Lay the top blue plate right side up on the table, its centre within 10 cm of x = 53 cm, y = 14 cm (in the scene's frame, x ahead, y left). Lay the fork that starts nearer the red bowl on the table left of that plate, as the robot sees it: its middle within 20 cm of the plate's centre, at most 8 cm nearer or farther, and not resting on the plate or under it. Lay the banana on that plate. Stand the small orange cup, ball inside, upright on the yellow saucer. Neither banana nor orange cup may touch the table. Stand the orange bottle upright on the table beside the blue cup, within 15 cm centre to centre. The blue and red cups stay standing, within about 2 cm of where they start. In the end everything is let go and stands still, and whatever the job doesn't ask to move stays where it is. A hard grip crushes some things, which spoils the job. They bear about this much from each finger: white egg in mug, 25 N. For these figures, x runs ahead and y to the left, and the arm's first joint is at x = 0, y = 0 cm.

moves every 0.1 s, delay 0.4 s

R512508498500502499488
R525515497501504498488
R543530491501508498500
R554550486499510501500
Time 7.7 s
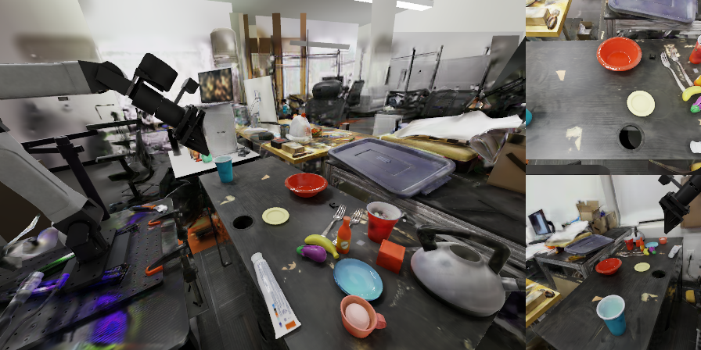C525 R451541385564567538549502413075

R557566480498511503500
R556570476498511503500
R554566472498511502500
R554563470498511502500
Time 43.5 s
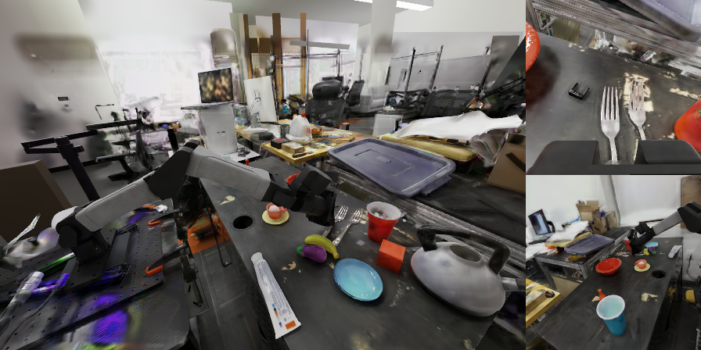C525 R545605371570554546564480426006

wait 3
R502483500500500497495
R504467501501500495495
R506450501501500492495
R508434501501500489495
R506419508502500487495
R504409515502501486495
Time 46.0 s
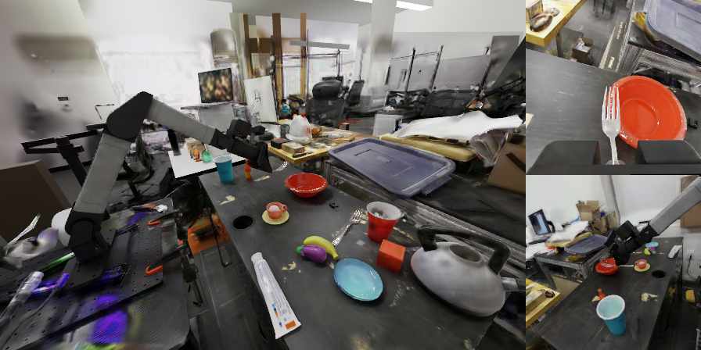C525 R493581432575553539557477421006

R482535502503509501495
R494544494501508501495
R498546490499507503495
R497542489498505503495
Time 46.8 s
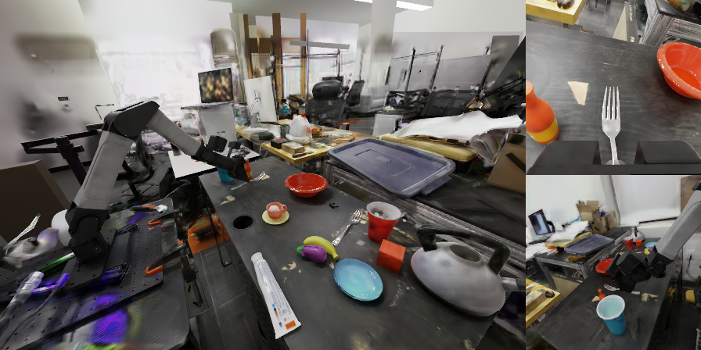C525 R472601442578554531549479415006

R499508494
R500508494
R500508494
R499507495
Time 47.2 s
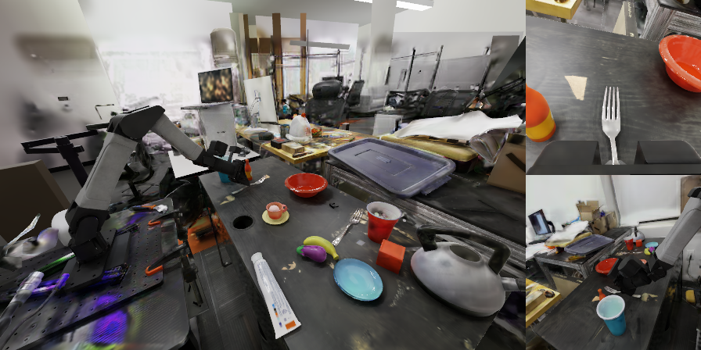C525 R472602442579553532548479415006

R499507496
R500504497
R500502499
hold
hold
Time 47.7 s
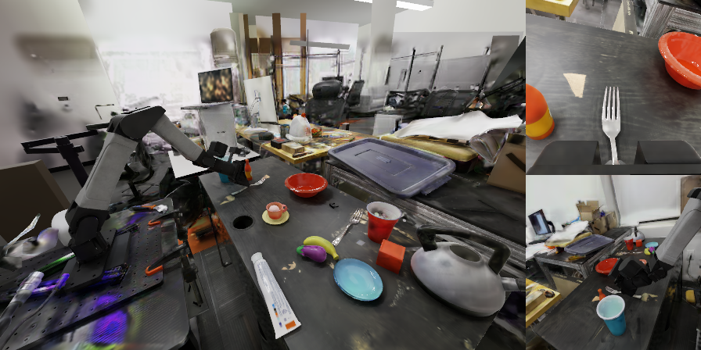C525 R472604441579553531547480414006

R501500500500500500523
R501500499500500500523
R501500500500500500519
hold
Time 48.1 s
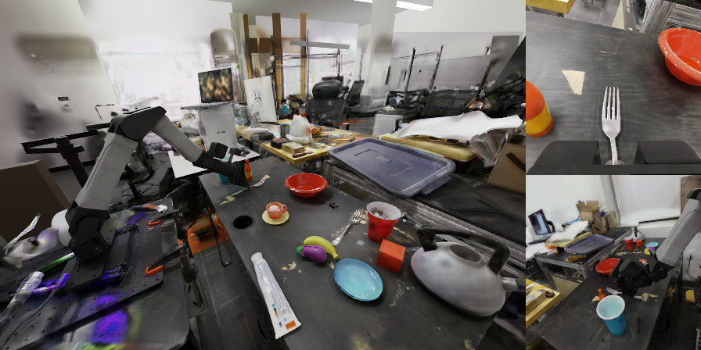C525 R471604441579554531547480414006

hold
hold
hold
hold
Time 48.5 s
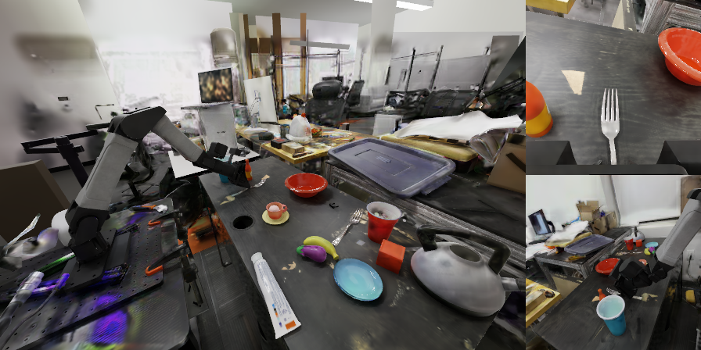C525 R471604441579554531547480414027

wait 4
R500485502502499498491
R501471505505499496491
R501459506508499495500
R501448507509500493500
R508430508513501492500
R515416508516502491500
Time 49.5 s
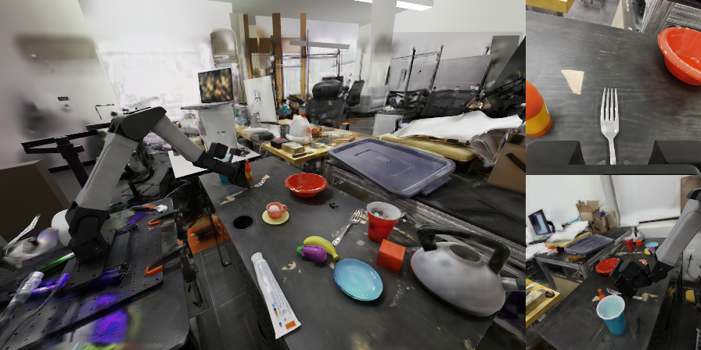C525 R472604441579553531547480414016

R532426485519509498500
R547439463521515506500
R558455449523519511500
R559462446526521513500
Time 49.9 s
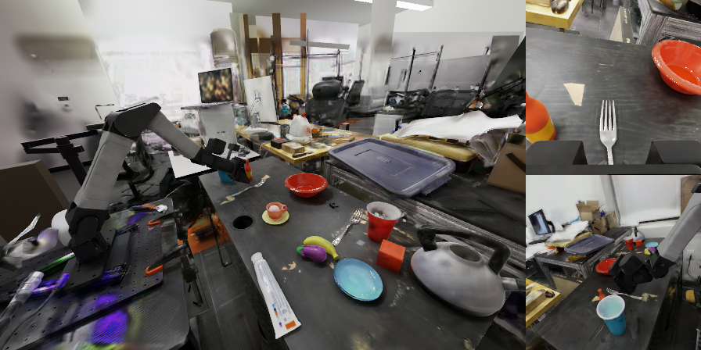C525 R473594442581548533545484412018

R551465450528520513500
R547466455530518512500
R543468453531518510500
R541473450530518509500
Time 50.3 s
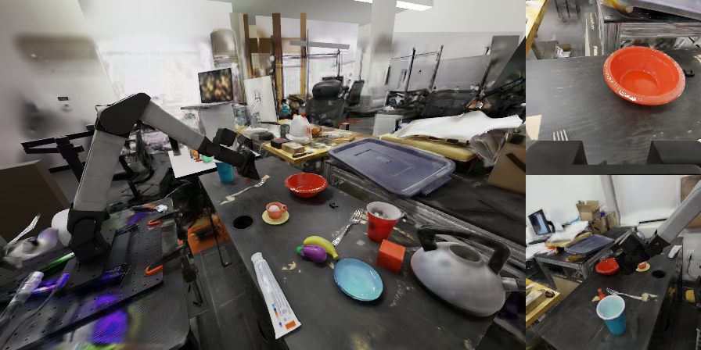C525 R490588421581555520524500403018

R536479445530518510500
R533483443530518509500
R528488441530518509500
R523492440530518508500
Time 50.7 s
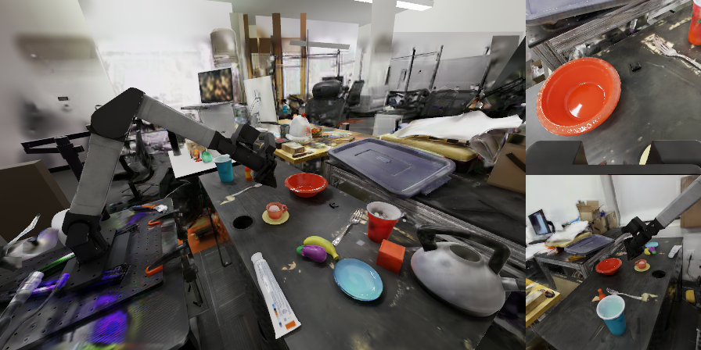C525 R506583398577563512495525403018

R520492439531517507500
R519492439531517506500
R517497438531517505500
R515503439530517503500
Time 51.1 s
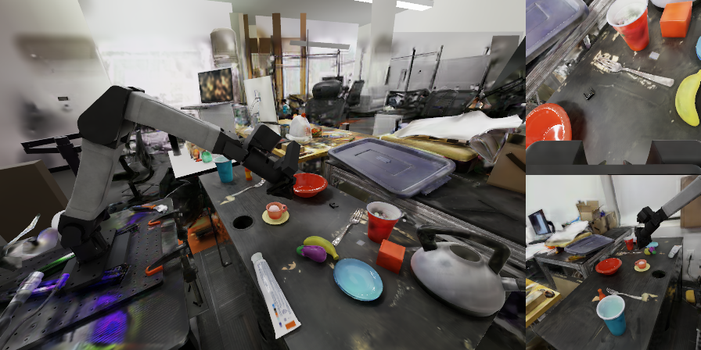C525 R516582372573567510468547418018

R510515442529516503500
R508523444528515502500
R507526452525513500500
R506526460522511499500
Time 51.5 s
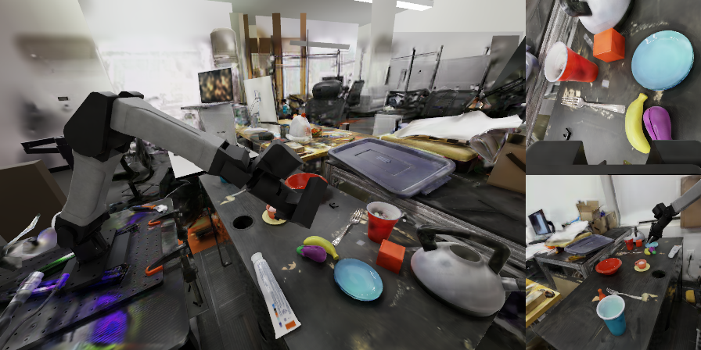C525 R521585345571570511446564445018

R506513475517507497500
R507502486513504496500
R508490498508500495500
R509485504505499495500
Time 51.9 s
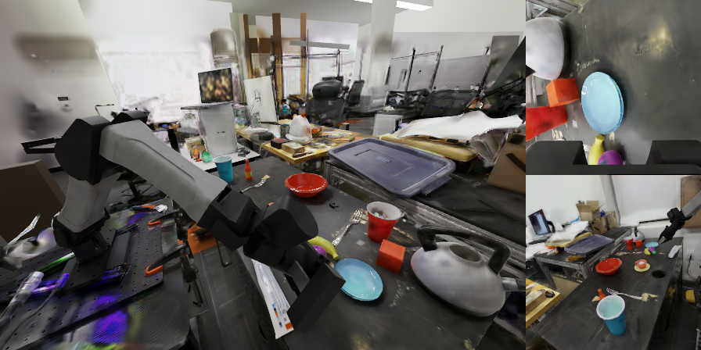C525 R522598323571569513435571473018

R509485506503498496500
R508486505502498497500
R507487505502498497500
R507489505501498497500
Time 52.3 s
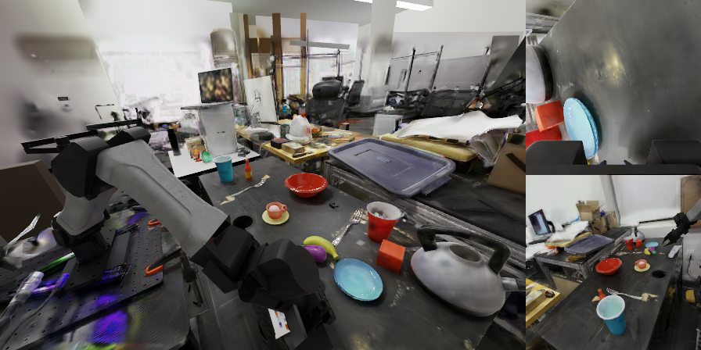C525 R522602318572568515434573483018

R504492505
R503495504
R502497503
R501497501
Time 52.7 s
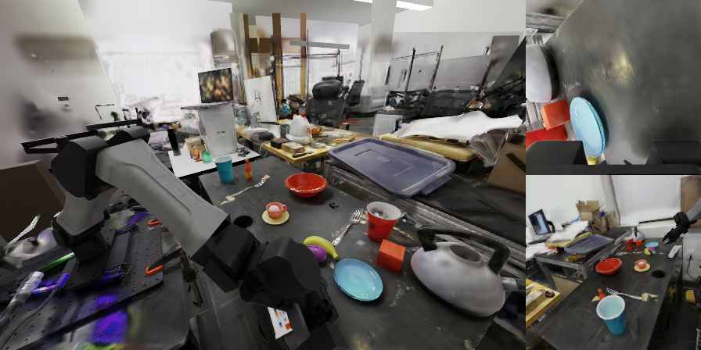C525 R523600319573566516436575484018

hold
hold
hold
R507505503500500501494
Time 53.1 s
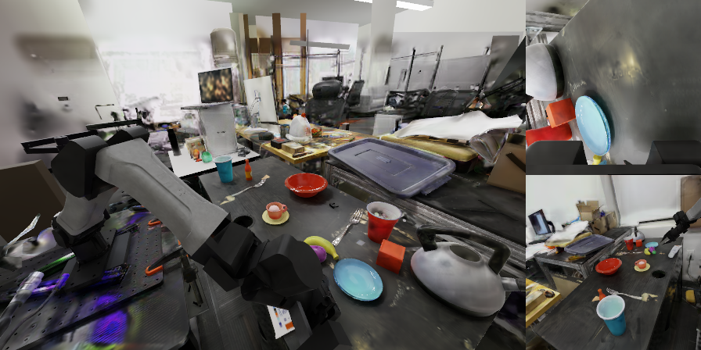C525 R524599319574565517437576484018

R514510506501500501494
R517512507
R514516509
R511514507
R511508504499501501500
R507504501
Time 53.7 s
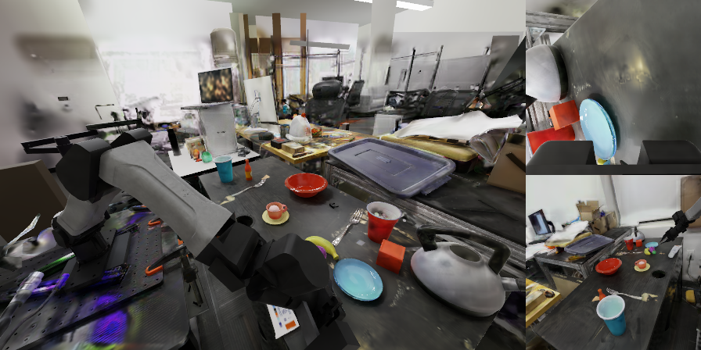C525 R528599319575564518438577484013

R504504499
R502505498
R501506498
R501507498
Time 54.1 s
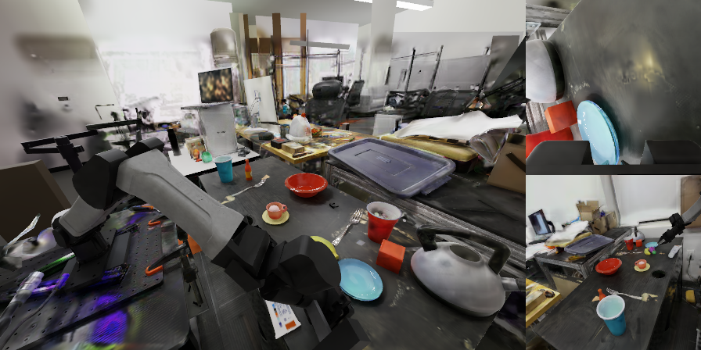C525 R531601322574565519437576484013

R500508499
R500507499
R500505500
R500502500
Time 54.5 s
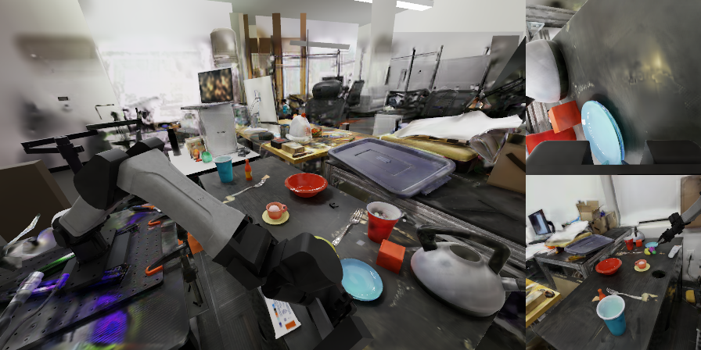C525 R531601321574564519438577484013

hold
hold
hold
R503499501499501499500
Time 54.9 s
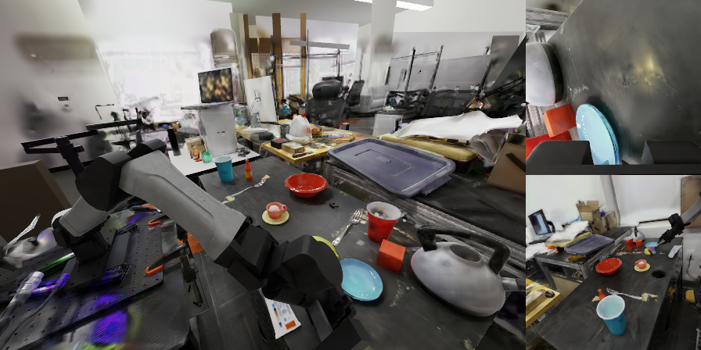C525 R531603321574566517436575484013

R506499502497501498500
R507499502496502498500
R506499501497501498500
R503499499
R502499497
R502499496
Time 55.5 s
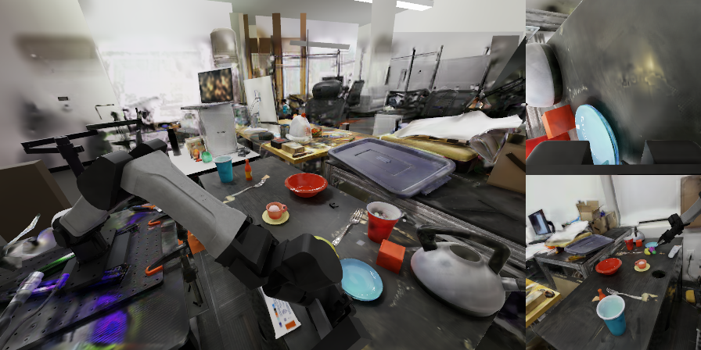C525 R532603322574566515436575483013

R502499496
R501499497
R501499498
hold
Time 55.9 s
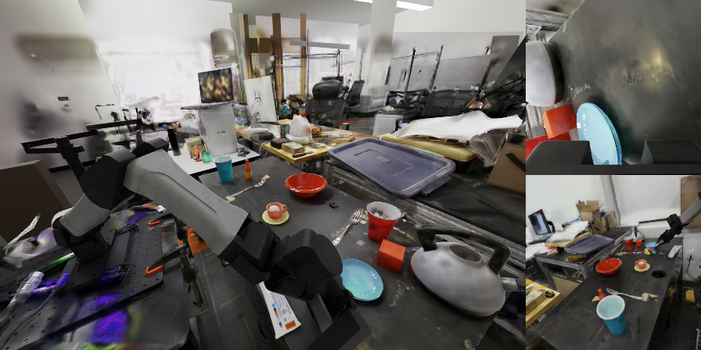C525 R533603322574566514437575483013

hold
R500500500500500500487
R500500500500500500487
hold
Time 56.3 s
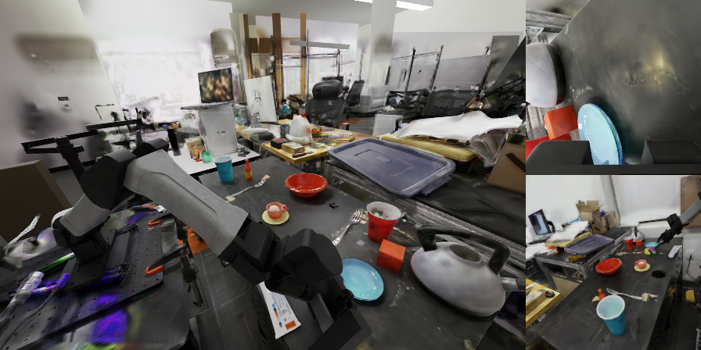C525 R533603322575565514437576482013

hold
hold
hold
hold
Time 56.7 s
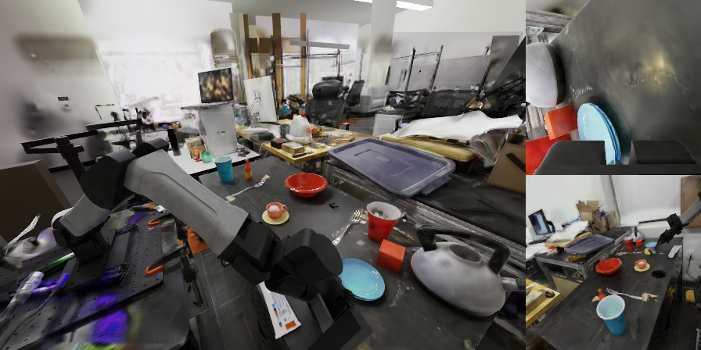C525 R533603322575565514437576482001

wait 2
R500500500500500500514
R500500500500500500511
R498500500501499501509
R496500499503499501500
R496500500503499501500
R495501500503499501500
R495501500503499501500
